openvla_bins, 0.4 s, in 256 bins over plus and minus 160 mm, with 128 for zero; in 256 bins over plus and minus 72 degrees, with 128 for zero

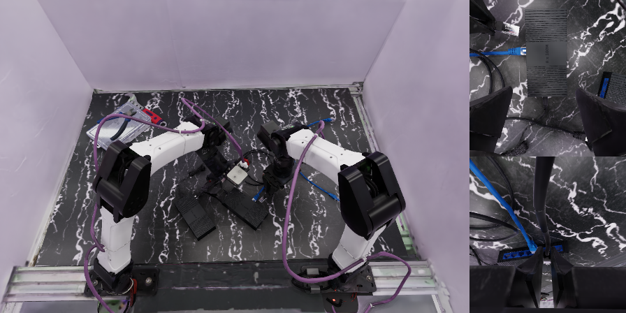R 117 108 863, 6 55 83, 64 62 -45, 10. L -8 104 849, 56 76 33, -65 65 -40, 86. Camera 843, 0 -53 -84

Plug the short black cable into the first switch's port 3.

127 133 136 128 128 127 0 128 134 137 128 128 127 255
